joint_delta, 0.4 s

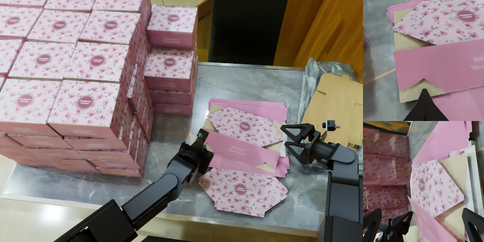R joints -19 15 -10 -53 -77 15 68, 503 -241 80, 52 77 -36, -9 -37 -92, 99. L joints 15 -10 -47 77 21 18 -30, 453 15 36, 70 -31 -64, -41 -91 0, 0. Camera 132 -3 834, 46 12 -88, 14 -99 -6

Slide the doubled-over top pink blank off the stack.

R500501500500499500500500 L501501499480505488517500
